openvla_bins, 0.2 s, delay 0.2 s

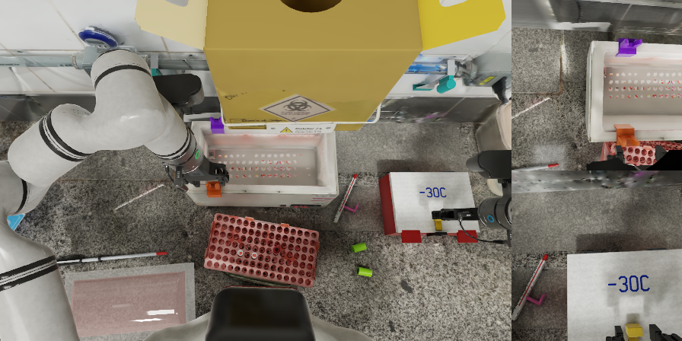R 430 100 719, -1 16 99, 100 0 1, 37. L -92 20 629, 12 30 95, 99 -4 -11, 45. Camera 845, 0 -29 -96

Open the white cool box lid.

129 129 128 128 128 128 161 128 128 128 128 128 128 191
